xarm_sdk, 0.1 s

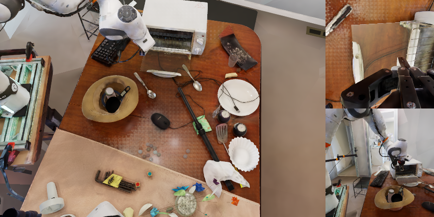R 644 226 165, 17 31 -94, 19 92 34, 0. Camera 660 -554 1078, 4 43 -90, 100 -8 0
arm.set_servo_cartesian([643.6, 226.1, 165.2, 160.2, 5.6, 166.3])
arm.set_gripper_position(0)

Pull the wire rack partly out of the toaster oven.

arm.set_servo_cartesian([662.9, 241.4, 157.0, 158.3, 6.7, 165.0])
